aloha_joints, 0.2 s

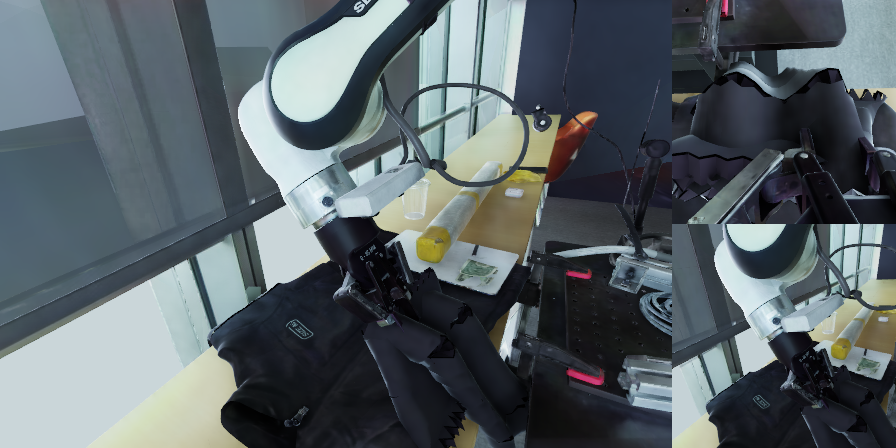R joints 16 42 9 -90 7 99 20, 478 266 146, -58 0 -81, -1 100 0, 33. Camera 341 578 444, 54 -73 -41, -82 -56 -9
[0.275, 0.729, 0.158, -1.570, 0.131, 1.727, 0.357, 0.37]

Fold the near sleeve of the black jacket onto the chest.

[0.278, 0.797, 0.155, -1.500, 0.128, 1.710, 0.356, 0.00]
